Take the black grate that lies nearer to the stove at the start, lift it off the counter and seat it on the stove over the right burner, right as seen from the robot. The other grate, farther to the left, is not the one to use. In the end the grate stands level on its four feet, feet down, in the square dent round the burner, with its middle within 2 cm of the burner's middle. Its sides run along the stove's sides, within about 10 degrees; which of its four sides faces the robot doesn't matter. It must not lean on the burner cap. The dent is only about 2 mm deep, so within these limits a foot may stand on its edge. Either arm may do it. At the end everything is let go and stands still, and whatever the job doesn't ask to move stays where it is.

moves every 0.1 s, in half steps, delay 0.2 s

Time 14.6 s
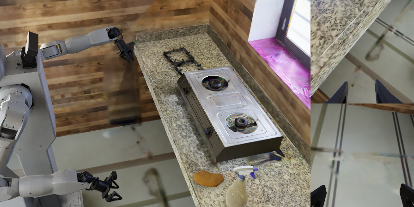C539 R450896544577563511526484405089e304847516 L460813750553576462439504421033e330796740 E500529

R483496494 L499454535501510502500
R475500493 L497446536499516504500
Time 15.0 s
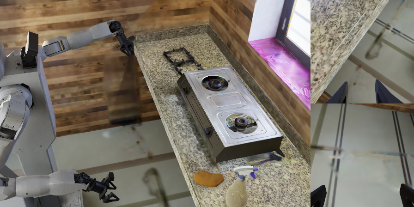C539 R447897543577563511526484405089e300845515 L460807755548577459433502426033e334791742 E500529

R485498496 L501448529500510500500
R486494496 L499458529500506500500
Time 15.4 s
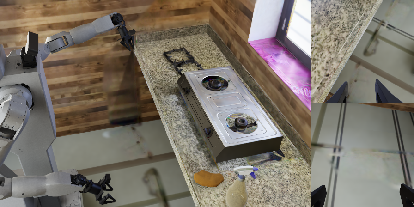C539 R443897541577563511526484405089e297843514 L460799760544578455427501431033e340785743 E500529

R492496498 L502488509501504502500e506472508
R494494500 L499488510502504501500e499468510
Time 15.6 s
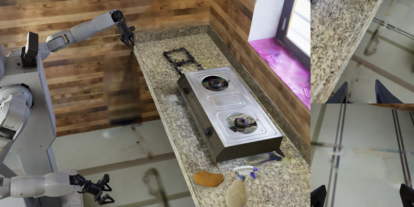C539 R441898541577563510526484405089e295842514 L460794763543578454426501433033e343783743 E500529

R494496500 L496476515
R494496498 L493468525501502498500
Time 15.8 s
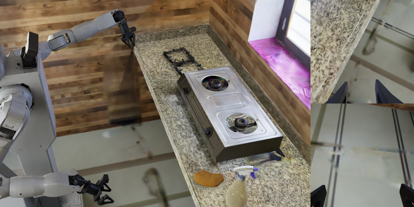C539 R440898541577563510526484405089e295842513 L461795762540579453424500435033e344781743 E500529

R494496498 L493478521
R498496501 L496490514
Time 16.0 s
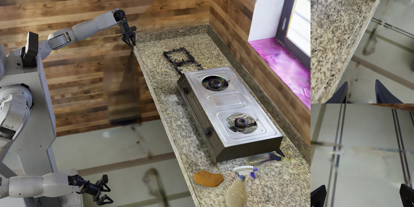C539 R440898540577563510526484405089e294841513 L461793763540578453423501436033e345779743 E500529

R499496502 L497500503e492484506
R501494502 L496506499e492486506
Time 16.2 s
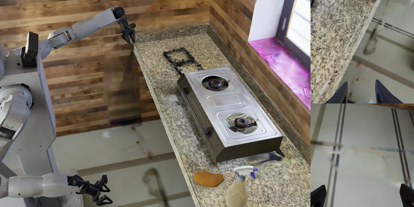C539 R439898540577563510526484405089e293841513 L460790765541578453423501436033e346777744 E500529

R501494502 L495496505
R501494502 L493490511
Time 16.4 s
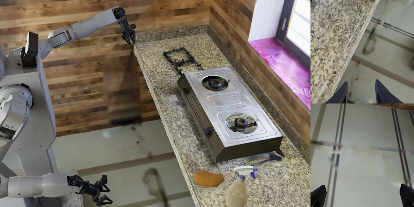C539 R439898540577563510526484405089e293841513 L461791765540578452423500436033e346777744 E500529

R501496502 L491496510
L495504505
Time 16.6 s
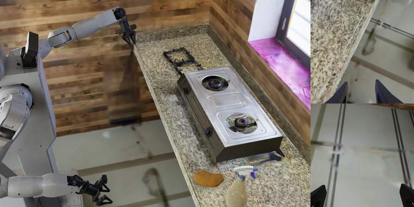C539 R439898540577563510526484405089e293841513 L461791764540578452423500437033e346776744 E500529

L498504501
hold
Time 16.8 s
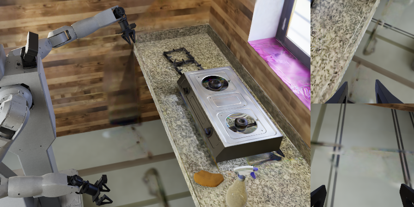C539 R439897540577563511526484405089e293841513 L461790765540578452423501436033e345776744 E500529

hold
B505499500
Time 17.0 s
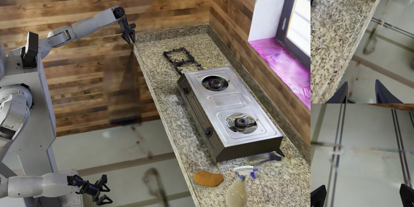C539 R439897540577562511526484405089e293841513 L460790765540578452423501436033e345776744 E500529

B510498500
B514497500
B518496500
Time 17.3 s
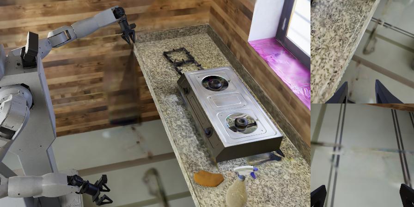C539 R439897540577562511526484405089e293841513 L461791765540578452423501436033e345776744 E500529

B519496500
B520495500
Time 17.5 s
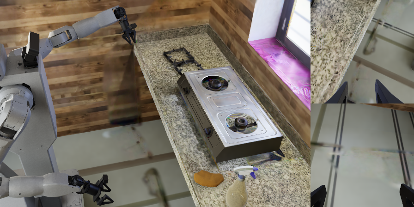C539 R441897540577562511526484405089e295841513 L462791765540578452423501436033e347776744 E500529

B520495500
B520495500
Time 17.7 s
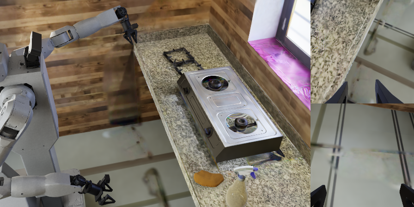C539 R443897540577562511526484405089e297841513 L464791765540578452423501436033e349776745 E500529

B520495500
B520496500
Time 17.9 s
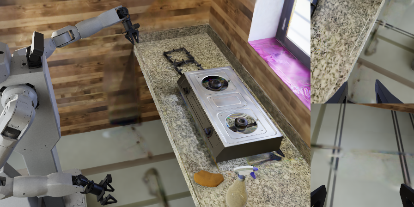C539 R446897540577562511526484405089e300841514 L467791765540578452423501436033e352776745 E500529

B520496500
B520496500
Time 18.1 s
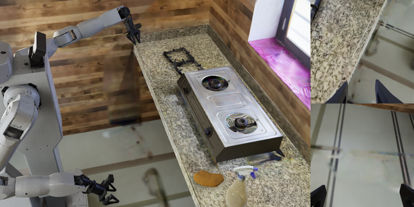C539 R448897540577562511526484405089e302841514 L470791766540578452423501436033e354776745 E500529

B520495500
B519495500
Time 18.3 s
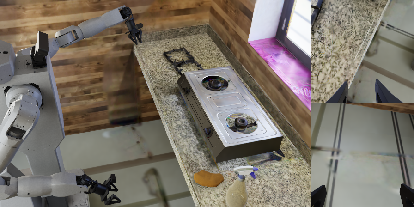C539 R450897541577562511526484405089e304841514 L472791766540578452423501436033e356776745 E500529

B519495500
B519495500
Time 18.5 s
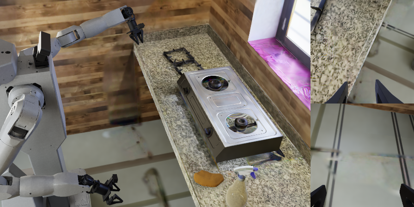C539 R453897541577562511526484405089e307841514 L475791766540578452423501436033e359776745 E500529

B520495500
B520495500
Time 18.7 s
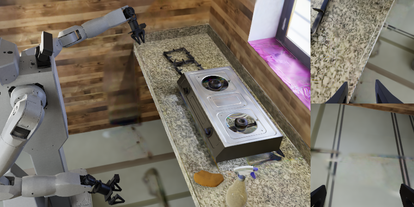C539 R455897541577562511526484405089e309841514 L477791766540578452423501436033e361776745 E500529

B520495500
B520496500
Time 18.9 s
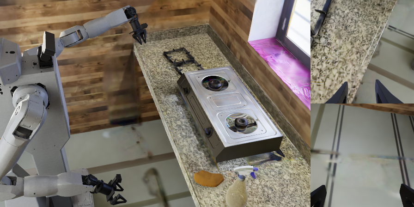C539 R458897541577562511526484405089e312841514 L480791766540578452423501436033e364776745 E500529

B520496500
B520496500
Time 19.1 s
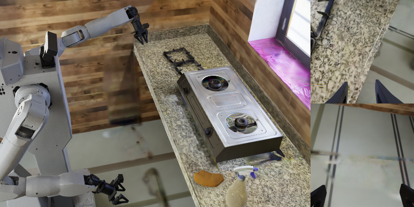C539 R460897541577562511526484405089e314841514 L482791766540578452423501436033e366776745 E500529

B519495500
B519495500
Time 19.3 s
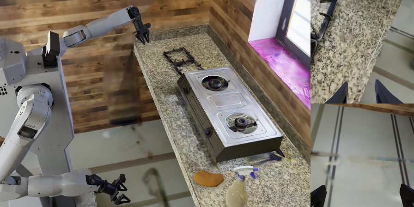C539 R463897541577562511526484405089e317841514 L485791766540578452423501436033e369776745 E500529

B519495499
B520495500
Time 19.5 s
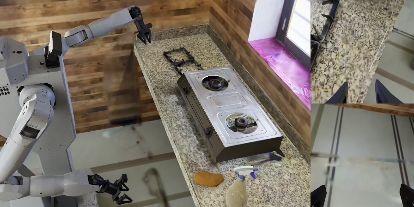C539 R466897541577562511526484405089e320841515 L487791766540578452423501436033e372776746 E500529

B520495500
B520495500
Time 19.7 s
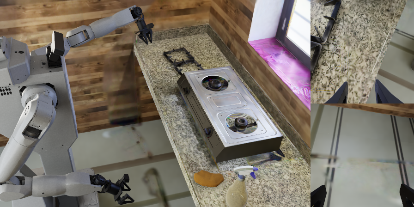C539 R468897541577562511526484405089e322841515 L490791766540578452423501436033e374776746 E500529

B520495500
B520496500
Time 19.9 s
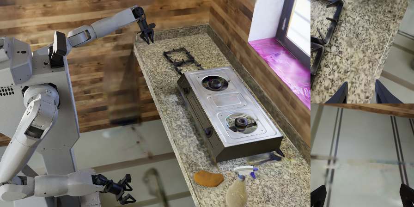C539 R471897541577562511526484405089e325841515 L492791767540578452423501436033e377776746 E500529

B520496500
B519496500
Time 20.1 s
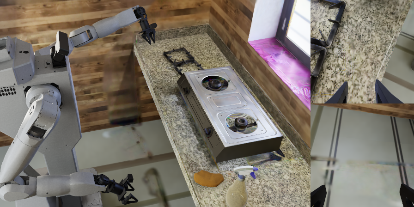C539 R473897542577562511526484405089e327841515 L494791767540578452423501436033e379776746 E500529

B519495500
B519495500
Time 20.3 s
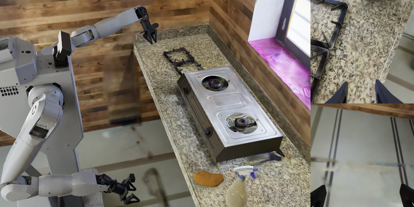C539 R476897542577562511526484405089e330841515 L497791767540578452423501436033e382776746 E500529

B520495500
B520495500
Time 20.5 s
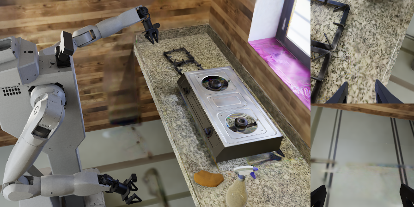C539 R478897542577562511526484405089e332841515 L500791767540578452423501436033e384776746 E500529

B520495500
B520495500
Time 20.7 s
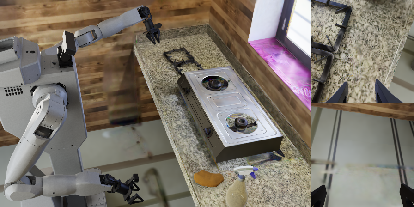C539 R481897542577562511526484405089e335841515 L502791767540578452423501436033e387776746 E500529

B520496500
B520496500
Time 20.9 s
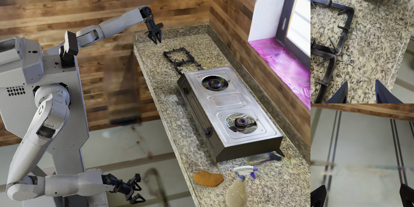C539 R483897542577562511526484405089e337841515 L505791767540578452423501436033e389776746 E500529

B520496499
B519495499
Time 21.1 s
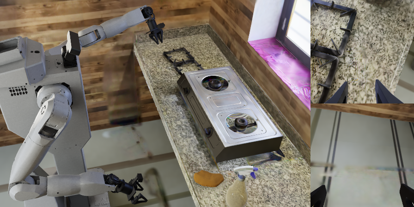C539 R486897542577562511526484405089e340841515 L507791767540578452423501436033e392776746 E500529

B519495500
B519495500
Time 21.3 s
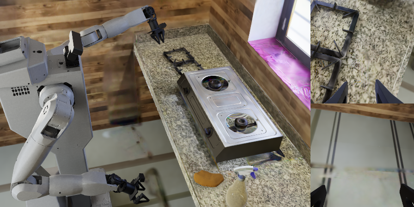C539 R488897542577562511526484405089e342841516 L510791767540578452423501436033e394776747 E500529

B520495500
B520495500
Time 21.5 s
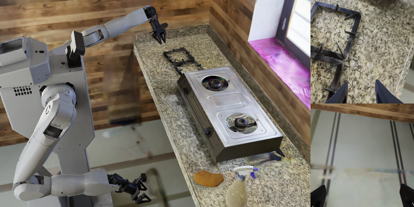C539 R491897542577562511526484405089e345841516 L512791767540578452423501436033e397776747 E500529

B520495500
B520496500
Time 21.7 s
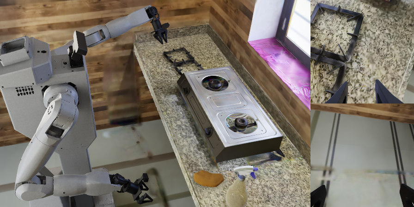C539 R493897542577562511526484405089e347841516 L515791768540578452423501436033e399776747 E500529

B520496500
B520496500
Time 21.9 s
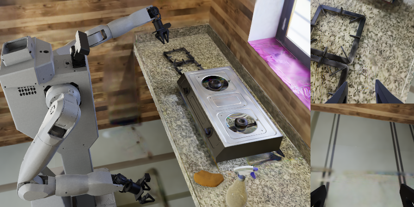C539 R496897543577562511526484405089e350841516 L517791768540578452423501436033e402776747 E500529

B520495500
B520495500
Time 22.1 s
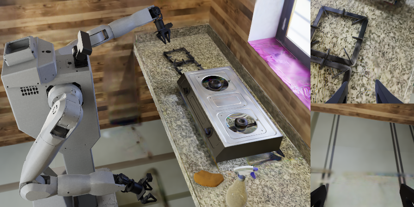C539 R498897543577562511526484405089e352841516 L520791768540578452423501436033e404776747 E500529

B519495500
B519495499
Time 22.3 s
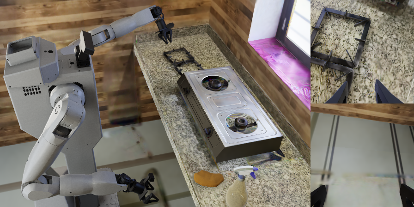C539 R500897543577562511526484405089e354841516 L522791768540578452423501436033e406776747 E500529

B519495500
B520495500
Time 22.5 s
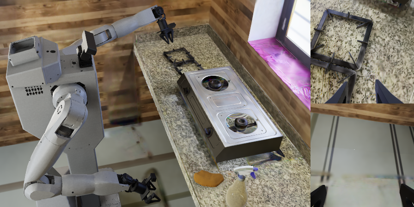C539 R503897543577562511526484405089e357841516 L524791768540578452423501436033e409776747 E500529

B520495500
B520496500
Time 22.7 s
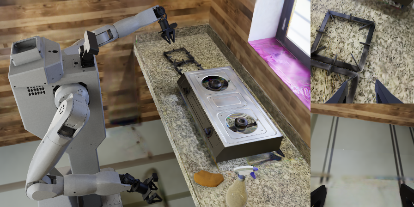C539 R506897543577562511526484405089e360841516 L527791768540578452423501436033e412776747 E500529

B520496500
B520496500
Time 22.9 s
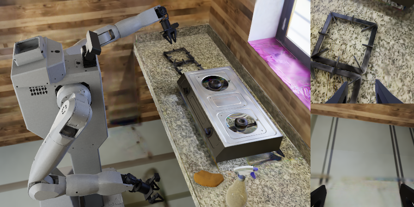C539 R508897543577562511526484405089e362841516 L530791768540578452423501436033e414776747 E500529

B520495499
B520495500
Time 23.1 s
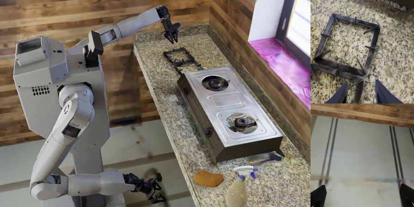C539 R511897543577562511526484405089e365841516 L532791768540578452423501436033e417776748 E500529

B519495500
B519495500
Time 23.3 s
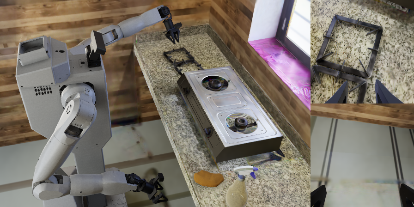C539 R513897543577562511526484405089e367841517 L535791768540578452423501436033e419776748 E500529

B519495500
B520495500
